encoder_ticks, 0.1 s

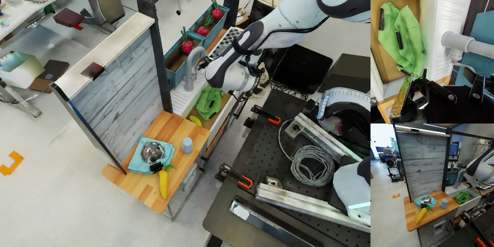R joints -40 68 22 -103 17 203 29, 644 -260 65, 54 -12 -83, 84 14 53, 85. Camera 316 408 848, 29 -43 -86, -83 -55 0
1591,2820,2295,876,2238,4358,2381,85

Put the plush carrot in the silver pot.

1559,2798,2312,821,2223,4383,2376,84
